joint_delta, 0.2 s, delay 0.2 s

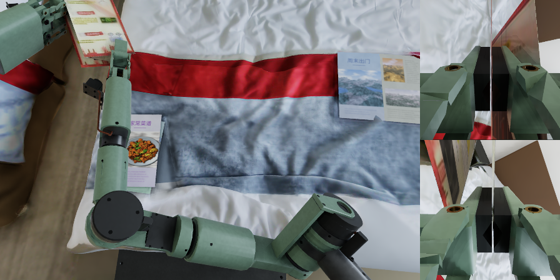R joints 161 -115 -131 -67 -30 78 -4, 598 149 303, 97 17 -15, 21 -41 89, 1. L joints 27 43 -23 -108 -15 52 -144, 703 270 303, 86 -33 -40, 22 -45 86, 1. Camera 302 -70 734, 27 7 -96, 7 -100 -6

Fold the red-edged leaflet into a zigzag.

R510498486498503517493517 L498500500499494496506499
